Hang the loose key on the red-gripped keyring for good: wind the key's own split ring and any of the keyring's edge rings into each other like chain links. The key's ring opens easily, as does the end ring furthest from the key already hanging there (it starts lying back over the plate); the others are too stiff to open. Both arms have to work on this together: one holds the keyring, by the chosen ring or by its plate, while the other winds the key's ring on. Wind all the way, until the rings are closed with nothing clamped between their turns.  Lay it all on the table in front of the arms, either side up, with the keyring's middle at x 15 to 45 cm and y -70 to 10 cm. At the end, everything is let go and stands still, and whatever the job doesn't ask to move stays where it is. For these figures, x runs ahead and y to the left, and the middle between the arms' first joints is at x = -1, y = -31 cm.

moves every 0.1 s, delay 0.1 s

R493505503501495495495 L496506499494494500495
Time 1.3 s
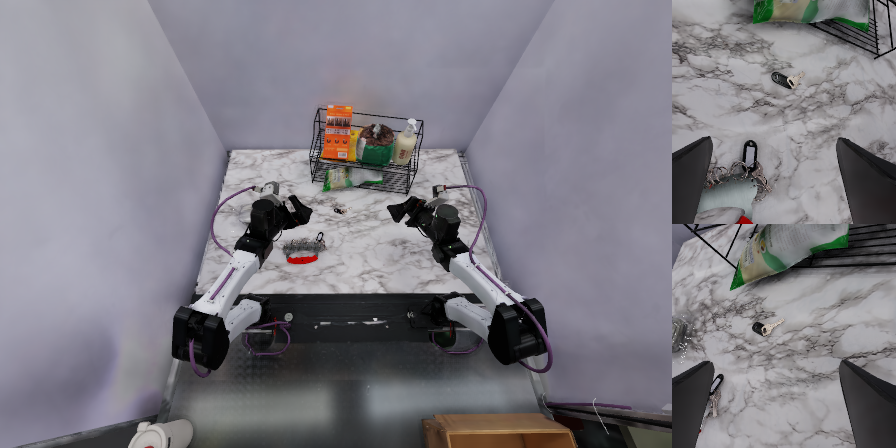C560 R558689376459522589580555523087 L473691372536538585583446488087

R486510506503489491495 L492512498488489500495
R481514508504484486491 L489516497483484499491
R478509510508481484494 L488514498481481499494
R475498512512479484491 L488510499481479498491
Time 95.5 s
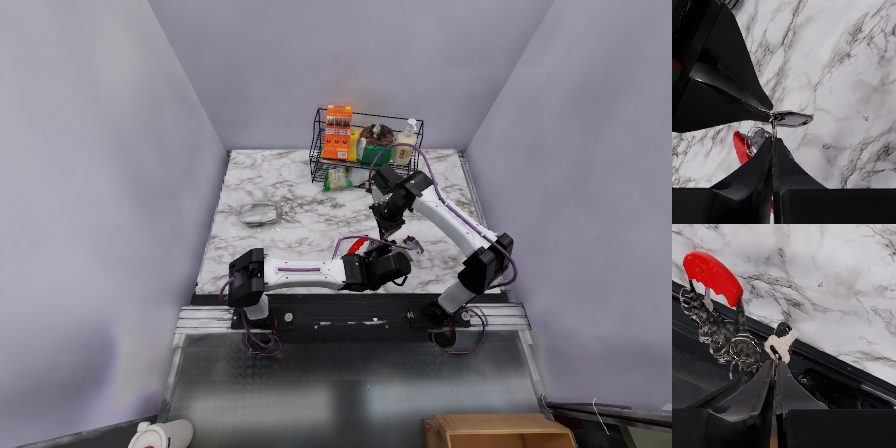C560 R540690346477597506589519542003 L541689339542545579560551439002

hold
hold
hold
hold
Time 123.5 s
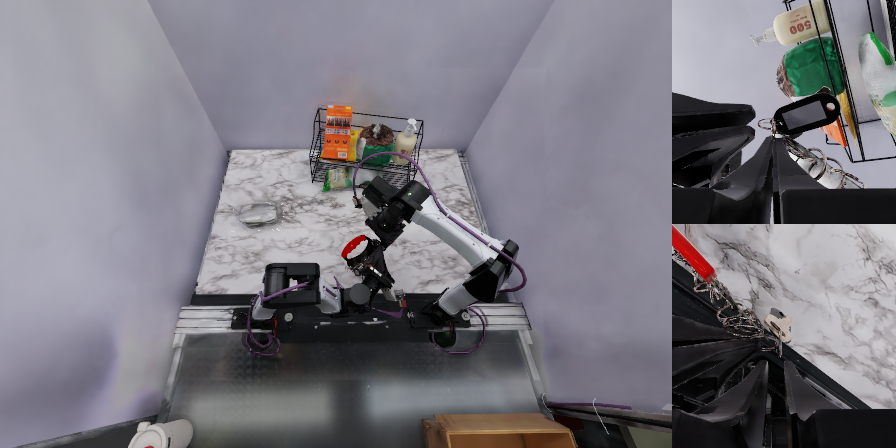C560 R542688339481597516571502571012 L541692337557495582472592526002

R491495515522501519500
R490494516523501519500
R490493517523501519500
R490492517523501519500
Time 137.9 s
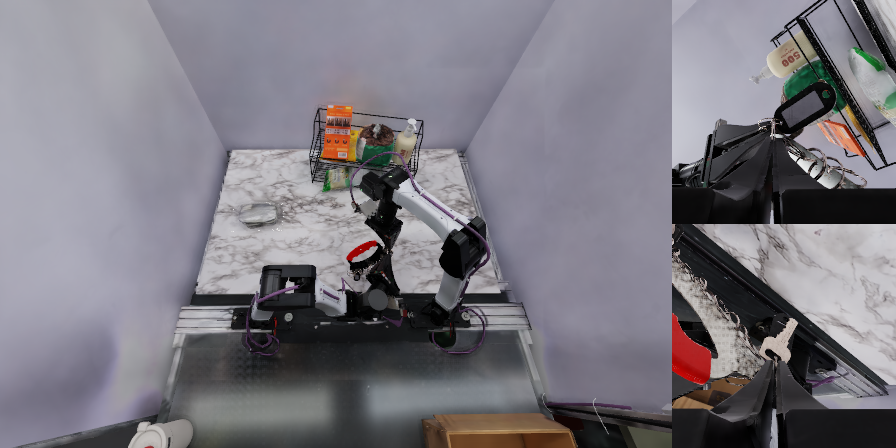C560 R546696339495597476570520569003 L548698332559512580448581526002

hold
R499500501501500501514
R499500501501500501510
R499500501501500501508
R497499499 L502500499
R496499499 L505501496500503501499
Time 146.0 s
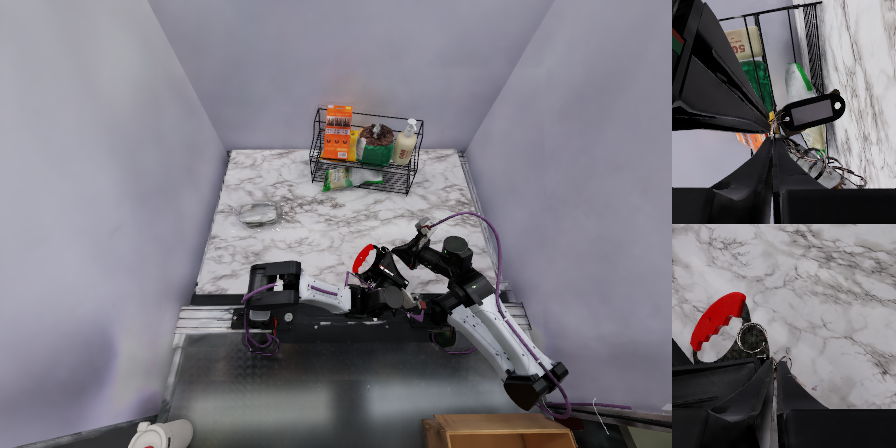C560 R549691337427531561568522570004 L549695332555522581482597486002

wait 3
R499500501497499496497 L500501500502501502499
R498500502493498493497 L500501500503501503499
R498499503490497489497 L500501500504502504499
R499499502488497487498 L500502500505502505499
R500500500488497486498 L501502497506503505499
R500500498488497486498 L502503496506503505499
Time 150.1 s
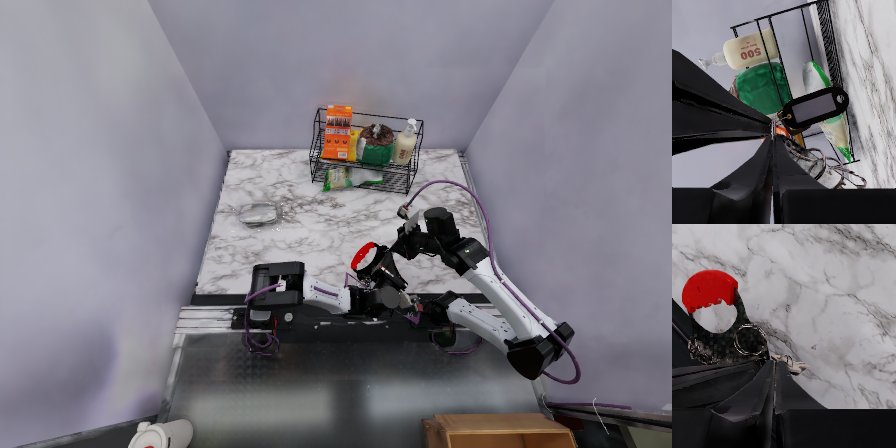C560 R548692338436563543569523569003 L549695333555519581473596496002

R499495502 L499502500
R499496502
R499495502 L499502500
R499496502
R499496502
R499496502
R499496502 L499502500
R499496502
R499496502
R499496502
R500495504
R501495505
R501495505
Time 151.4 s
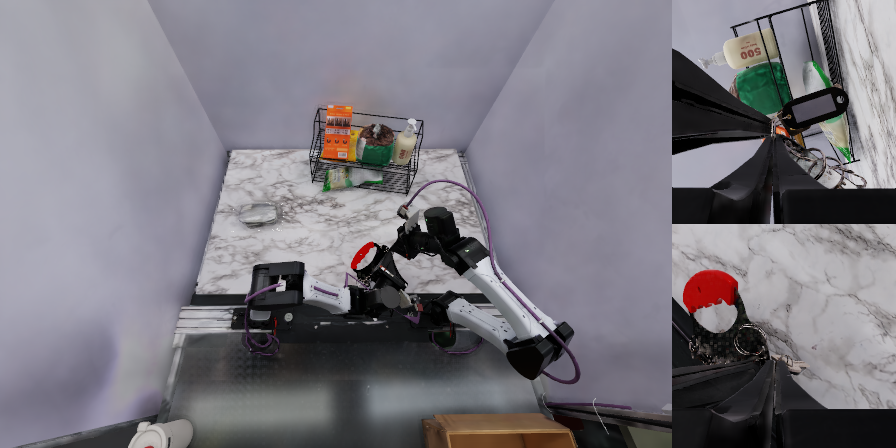C560 R548691338435563543569524569003 L549695333555518581474596496002

R501495505 L499502500
R501496504 L499503500
R500496505 L499503500
R501497504 L499503500
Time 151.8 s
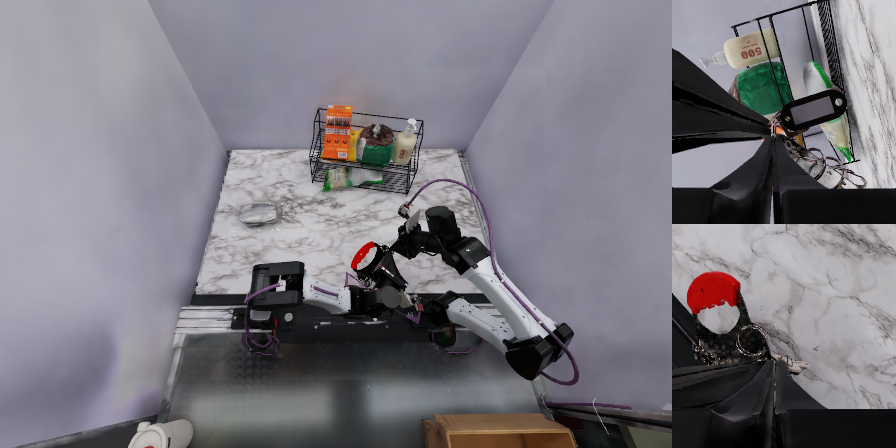C560 R547690338433561542567525570003 L549695333555519581473596496002

R503502505502502498499
R504503505501503497499
R504503505501502497499
R504503505501502497499
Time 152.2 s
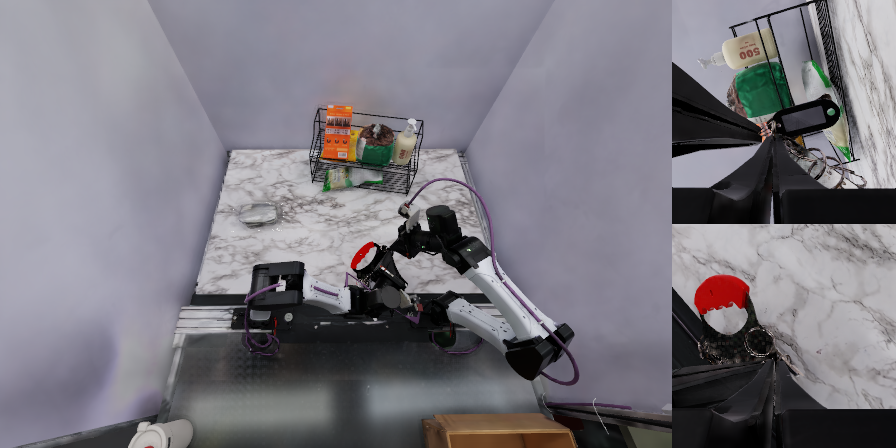C560 R547689338433561542566525570002 L549695333555519581473596496002

R504503505501502497499
R504503504501502498499
R504503504502502498499
R504502504502502498499
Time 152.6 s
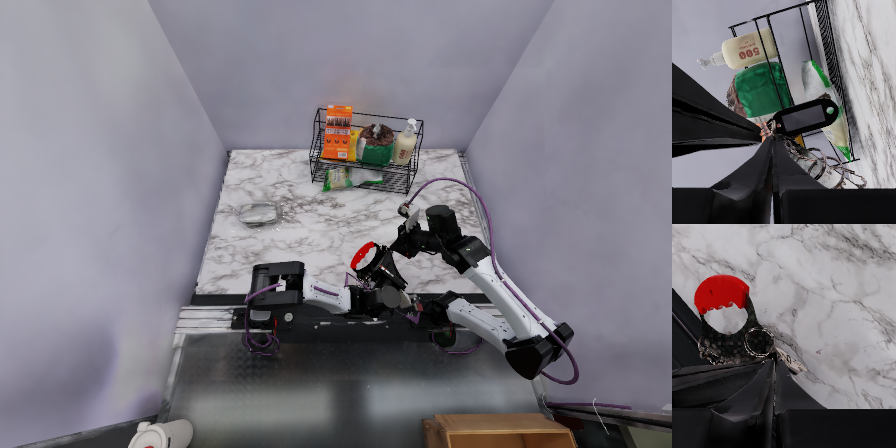C560 R547690338433561542567525570002 L549695333555519581472596496002

R504503504496505497499 L500500499500502500499
R504503503491508497499 L500500499500505499499
R504503503486511497499 L499500499499507499499
R505500501484513498499 L499498499499508500499
R505499500484514499499 L499496498499508500499
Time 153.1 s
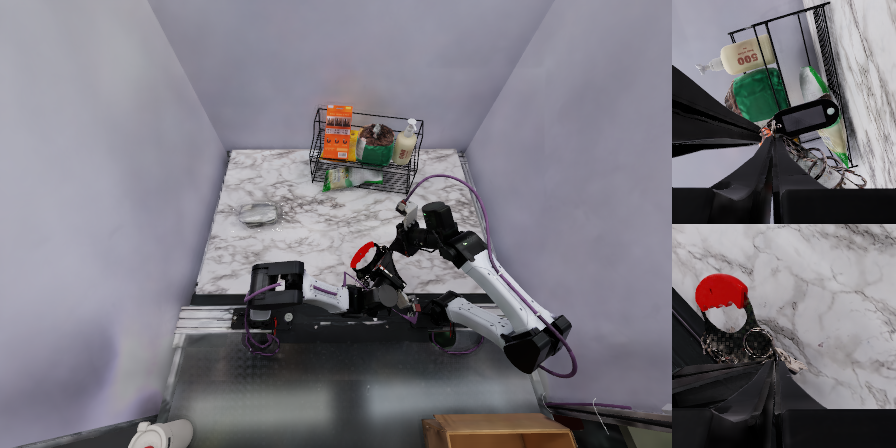C560 R547691339437567538571530564002 L548696333559520578473596496002

R506500498483514500499 L499496498499509500499
R506502497481514500499 L499498498500509501499
R506504496479514500499 L499499498500509501499
R506503495479514500499 L499499498500509501499
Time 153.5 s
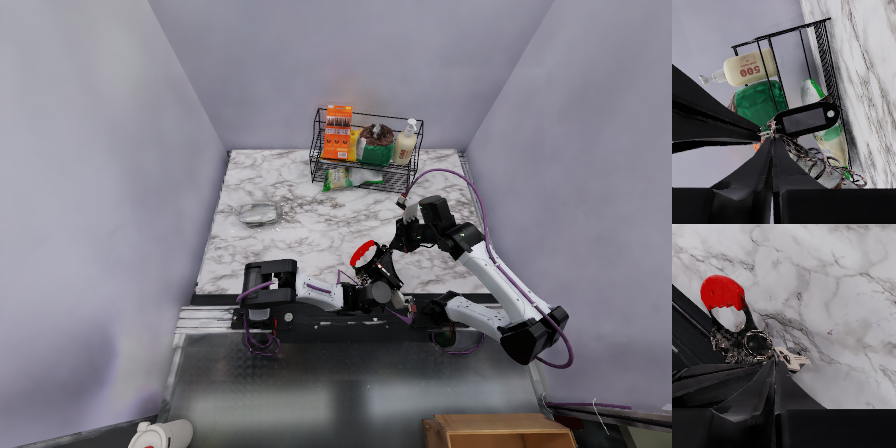C560 R547690340440572536576536554002 L548695333565520574475597496002

R505503494478513500499 L498498498500509501499
R505503493478513500499 L498498497500509501499
R505503493478512501499 L498498497501509501499
R505503492477512501499 L498498497501509501499
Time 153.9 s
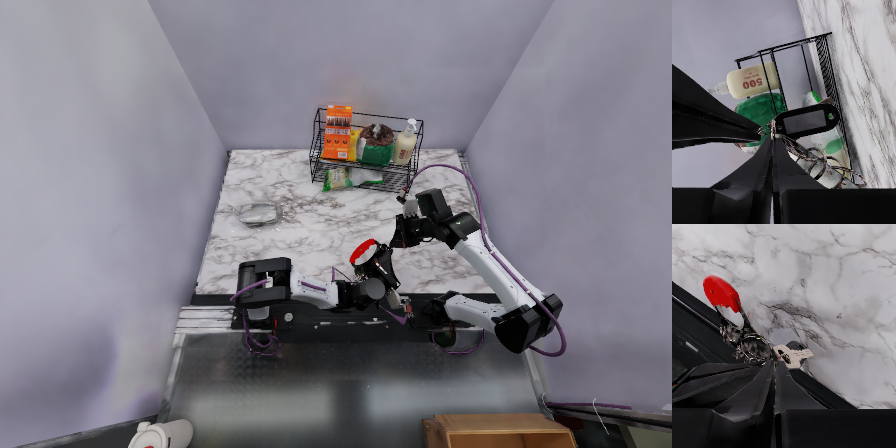C560 R547691341445578529582544538002 L548695333571520567475597497002

R505503491477511502499 L498498496501509501499
R505502491477511502499 L497497496500509500499
R504502490477510502499 L497497496501509500499
R504502490477510502499 L497497496501509500499
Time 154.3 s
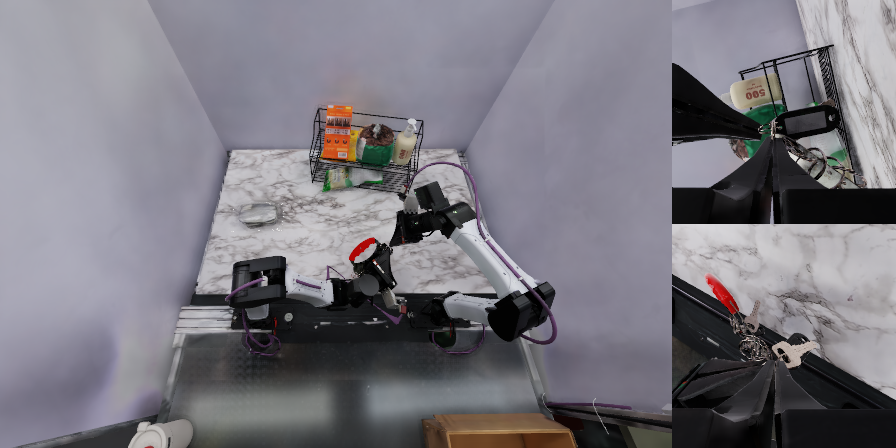C560 R548691342445581520583550523002 L547695333576520562476597498002

R505502490477510501499 L497497496501509500499
R505502489481508501499 L499497495501507500499
R505501488486506501499 L499497495501505500499
R505501488490505500499 L500498496501504501499
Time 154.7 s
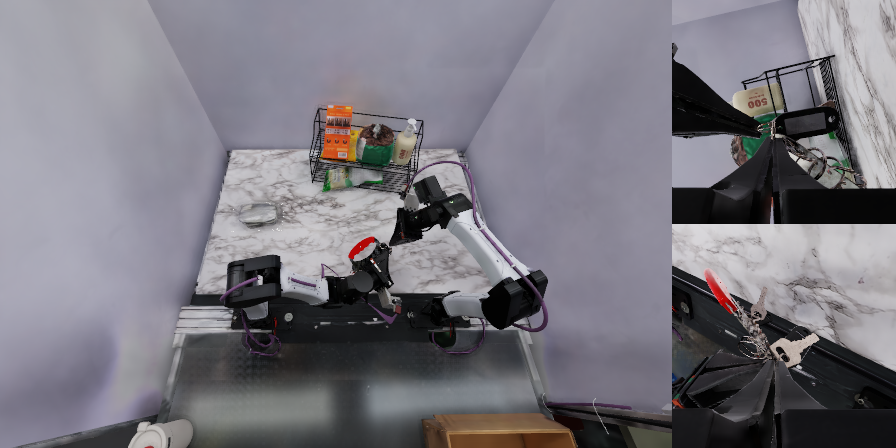C560 R548691342446583512584553512002 L547695333579519558477597499002

R504500489491504500499 L499498496502503501499
R504500489492504500499 L499497497
R504500490492504500499 L499497497
R504501490492504501499 L499498497
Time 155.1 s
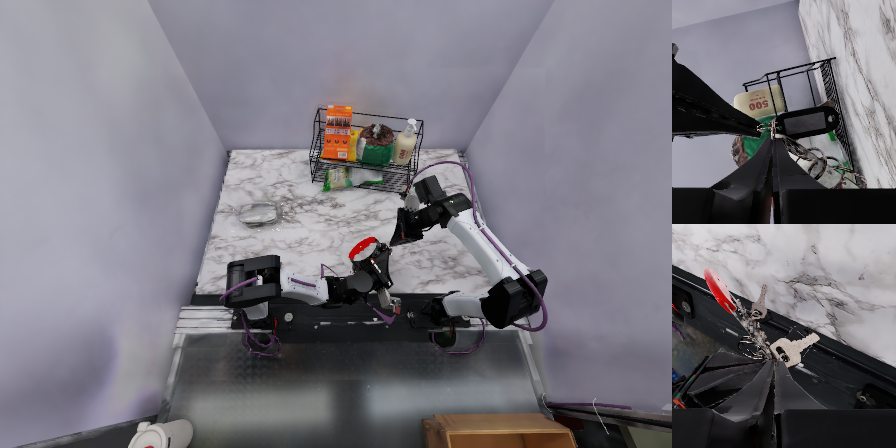C560 R548691342446583512584553511002 L547695333580519557477597499002

R504501490492504501499 L499497497
R503501490492504500499 L499497497
R503501490492504500499 L499498497
R503501490492504500499 L499498497
R504501490492504500499 L499498497
R504501490492504500499 L499497497
R503501490492504500499 L499497497
R503501490492504500499 L499497497
R503501490492504500499 L499497497
R503501490492504500499 L499498497
R504501490492504500499 L499498497
R504501490492504500499 L499497497
R503501490492504500499 L499498497
R503501489492504500499 L499497497
R503501489492503500499 L499497497
R503501490492504500499 L499498497
R503501490492504500499 L499498497
R503501490492503500499 L499497497
R503501490492503500499 L499497497
R503501490492503500499 L499497497
R503501490492503500499 L499498497
R503501490492503500499 L499497497
R503501490492503500499 L499497497
R503501490492503500499 L499498497
R504501489492503500499 L499497497
R504501488492503500499 L499497497
R504501488492503500499 L499497497
R503501488492503500499 L499497497
R504501488492503500499 L499497497
R504501488492503500499 L499497497
R504501488492503500499 L499497497
R504501488492503500499 L499498497
R504501488492503500499 L499498497
R504501488492503500499 L499497497
R503501488492503500499 L499497497
R504501488492503500499 L499497497
R504501488492503500499 L499497497
R504501488492503500499 L499497497
R503501488492503500499 L499497497
R504501486491503500499 L499497497
R505502483490503500499 L499497497
R505502483490503500499 L499497497
R505502483490503500499 L499497497
R504501487491503500499 L499497497
R503501490492503500499 L499497498
R503501492492503500499 L499497498
R502501494492503500499 L499497498
R502501494493503501499 L499497498
R502501493493503501499 L499497497
R503501492493503501499 L499497497
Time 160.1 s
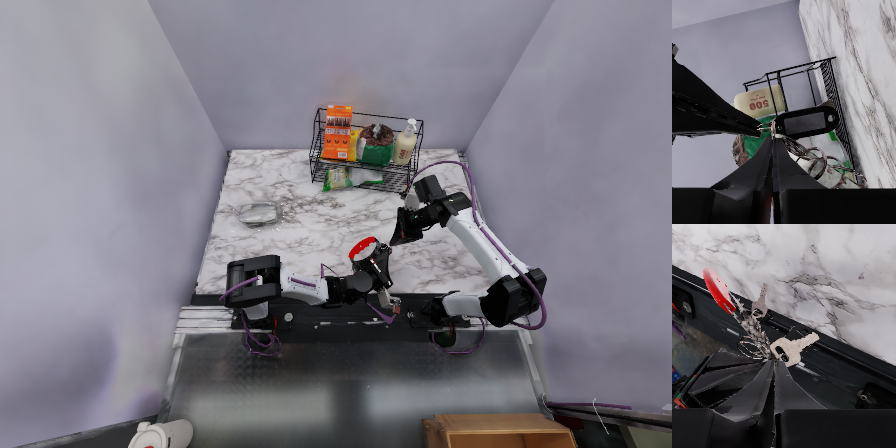C560 R548691342446583511584553510002 L547695333580519557477597500002

R503501492493503501499 L499497497
R503501492493503501499 L499497496
R503501492493503501499 L499497497
R503501492493503501499 L499497497
R503501492493503501499 L499498496
R503501492493503501499 L499497496
R503501492493503501499 L499497496
R503501492493503501499 L499497497
R502501492493503501499 L499497496
R503501492493503501499 L499497496
R503501490493503501499 L499497497
R504501487493503501499 L499497497
R504501485493503501499 L499497496
R505501482493503501499 L499497497
R505502482493503501499 L499497497
R505502482493503501499 L499498497
R505504483492503500499 L499499497
R504505483492503500499 L499500497
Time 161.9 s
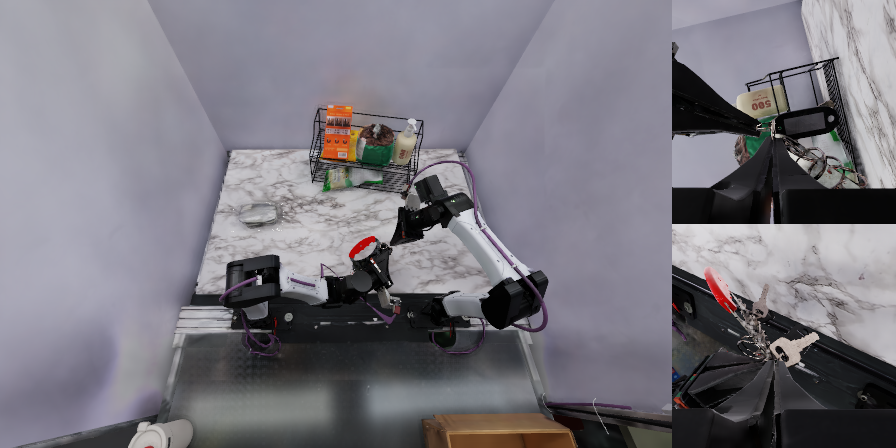C560 R548690342446583513584553511002 L547694333580518557477597500002

R504505483491503500499 L499501497
R504505483491503500499 L499501497
R504505483491503500499 L499501497
R504505483491503500499 L499500497
R504505483491503500499 L499500497
R504505483491503500499 L499500497
R504505483491503500499 L499500497
R504505483491503500499 L499500497
R504505483491503500499 L499501497
R503504488494502500499 L499500497
R502503492496501500499 L499500497
R501502495497501500499 L499501497
R501501498499500500499 L499500497
R500500500 L499500497
L499500497
L499501497
R501500498 L499500497
R501500497 L499500497
R501500496 L499500496
R501500495 L499500496
R502501494 L499500497
R502501493 L499501496
R502501492 L499500496
R502501492 L499500496
R502501492 L499500496
R502501492 L499500496
R502501492 L499500496
R502501491 L499501496
R502501492 L499500496
R502501492 L499500496
R502501492 L499501496
R502501492 L499501496
R502501492 L499501496
R502501492 L499501496
R502501492 L499501496
R502501492 L499501496
R502501492 L499501496
R501501496500500500517 L499501496
R500500500500500500517 L499501496
R500497500499500501514 L500499497
R496496484491498504500 L506480499501501493499
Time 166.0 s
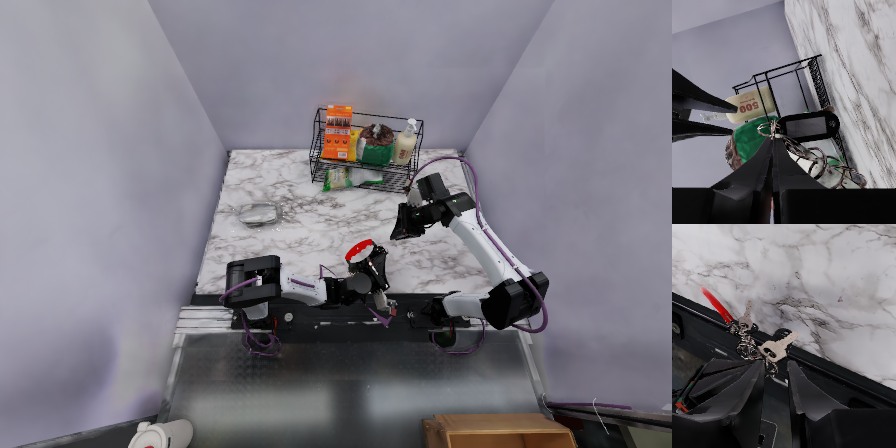C560 R551689350451583527587547515018 L544702332578528556466594499002

R493501471490496501500 L510470501502501489499
R491505463491495497500 L510470501502501488499
R489507459493494494500 L510470501502501488499
R488506457496494492500 L508472502502500489499
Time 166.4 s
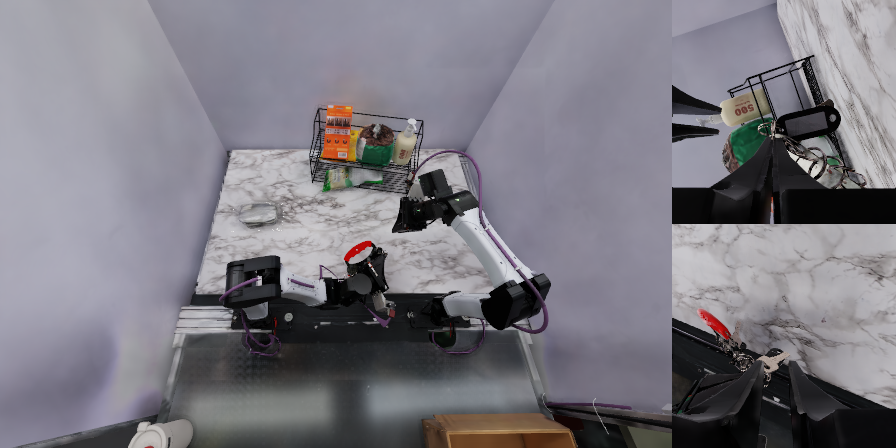C560 R551687352456583533590539519018 L545700332579526556469595499002

R491507458497495491500 L505479501501500492499
R493511460497497490500 L502487501501500496499
R495514460496498489500 L500495501
R497518461496499488500
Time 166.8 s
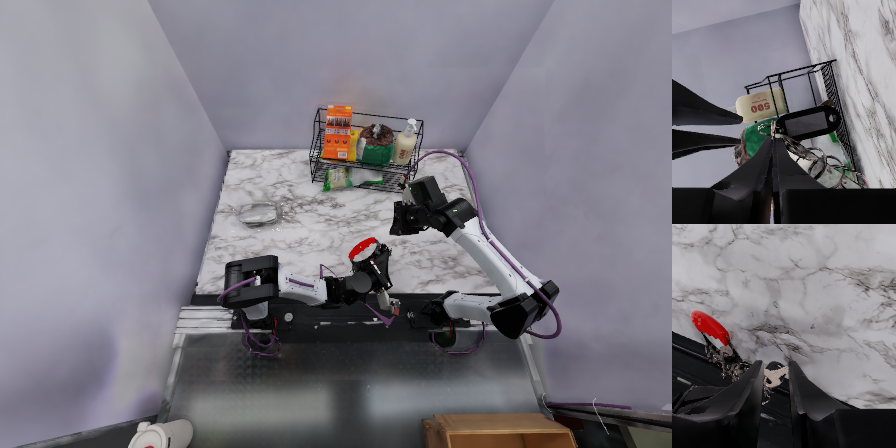C560 R548684349464582545592525529018 L546694332581519556477597500002

R499520463492499492500 L499503501
R502523466488500495500 L500504500
R504525467484500497500 L500504500
R502527466482499498500 L500504500
